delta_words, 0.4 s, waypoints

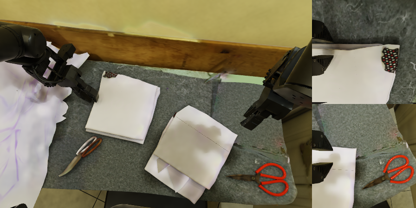R 279 558 178, -2 100 -4, -52 -4 -85, 24. L -258 714 320, 34 93 -16, 92 -36 -16, 27. Camera 758, 0 92 38, 100 0 0

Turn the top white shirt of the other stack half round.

R right 0 open 2 L right 3 down 4 away 1 tipaway 0 close 1
